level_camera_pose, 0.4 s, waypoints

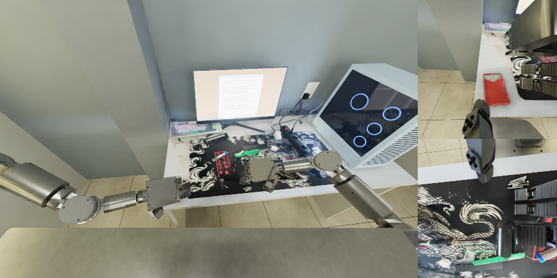R 243 659 331, 28 96 4, 78 -21 -58, 59, tips -61 -58 142, -74 -124 140, -51 -145 139, -5 -90 65. L -165 629 264, -31 90 32, 74 2 67, 84, tips -60 67 140, -76 159 130, -54 185 129, -11 105 32. Base. Camera 696, 1 72 69, 100 -1 0
R561665333528596504578479442059t500500500i500500500m500500500r500500500 L459657316469590532574502567084t500500500i500500500m500500500r500500500 B500500500

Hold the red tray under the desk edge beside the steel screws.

R561665333528596504578479442061 L460657318475590535577497563091t500499500i499502500m499502500
